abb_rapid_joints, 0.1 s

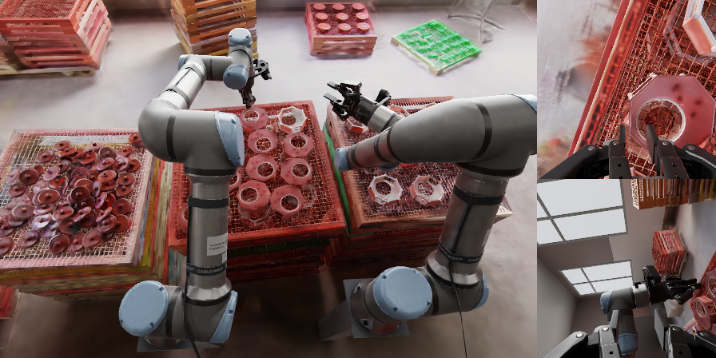R joints -85 -120 -120 60 130 97, 611 -216 305, 71 70 0, -9 9 -99, 42. L joints -97 -138 -58 -69 90 58, 792 62 89, 8 -2 -100, -91 -41 -7, 27. Camera -123 26 954, 53 -3 -85, -6 -100 0
T_ROB_R: MoveAbsJ [-85.0,-120.2,-119.8,60.1,129.8,97.3], vmax, fine, tool0;
T_ROB_R: g_MoveTo 42.1;
T_ROB_L: MoveAbsJ [-97.5,-138.5,-57.7,-68.9,90.0,58.0], vmax, fine, tool0;
T_ROB_L: g_MoveTo 26.7;

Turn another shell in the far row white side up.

T_ROB_R: g_MoveTo 42.2;
T_ROB_L: MoveAbsJ [-97.4,-140.6,-58.6,-66.1,89.9,59.0], vmax, fine, tool0;
